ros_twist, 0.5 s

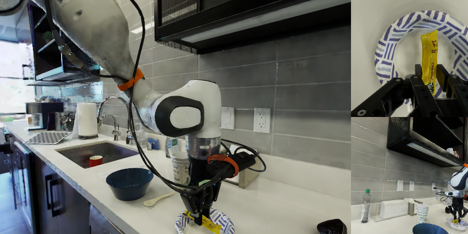R 488 -178 54, 1 0 -100, -99 11 0, 23. Camera 110 -428 358, 74 67 -10, 67 -74 -1

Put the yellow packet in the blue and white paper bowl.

twist: {linear: {x: -0.001, y: -0.004, z: -0.019}, angular: {x: 0.00, y: 0.01, z: 0.00}}
gripper: {position: 0.050}
